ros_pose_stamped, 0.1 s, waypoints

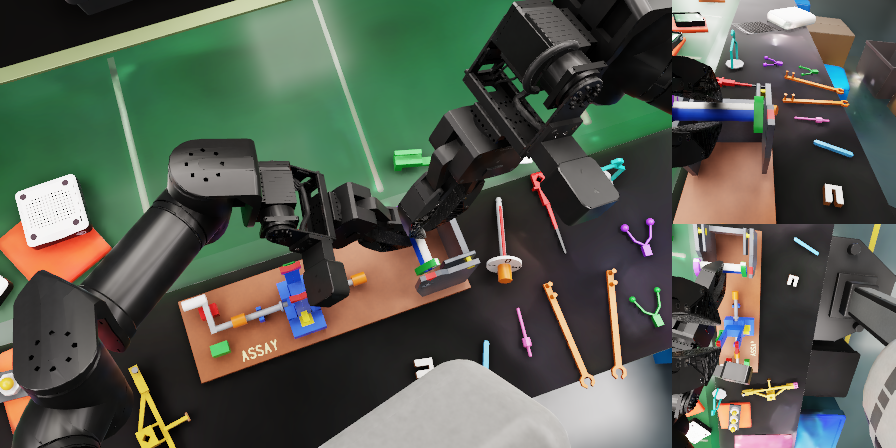R 337 -124 394, -21 42 -88, -6 90 44, 21. L 380 -158 158, -26 -69 -67, -1 70 -72, 19. Camera 153 38 1142, 28 -9 -96, -32 -95 0
right_pose: {position: {x: 0.3368, y: -0.1237, z: 0.3937}, orientation: {x: 0.053, y: -0.969, z: -0.222, w: 0.094}}
right_gripper: {position: 0.0210}
left_pose: {position: {x: 0.3796, y: -0.1585, z: 0.1577}, orientation: {x: -0.045, y: -0.914, z: 0.385, w: 0.121}}
left_gripper: {position: 0.0194}

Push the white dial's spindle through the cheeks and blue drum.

right_pose: {position: {x: 0.3368, y: -0.1237, z: 0.3943}, orientation: {x: 0.055, y: -0.969, z: -0.221, w: 0.096}}
right_gripper: {position: 0.0221}
left_pose: {position: {x: 0.3760, y: -0.1584, z: 0.1565}, orientation: {x: -0.047, y: -0.916, z: 0.381, w: 0.120}}
left_gripper: {position: 0.0058}
